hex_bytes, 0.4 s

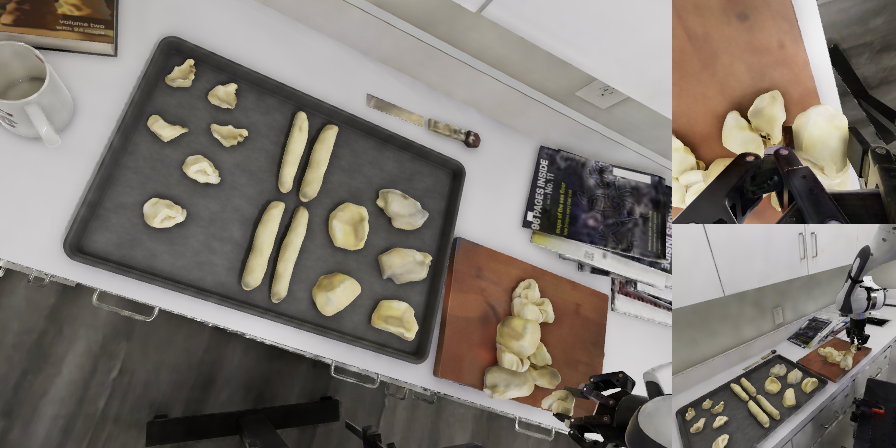R 612 615 -141, 0 100 2, -57 2 -82, 43. Camera 724, 31 93 21, 95 -32 0

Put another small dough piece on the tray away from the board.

808807802800800800F9C
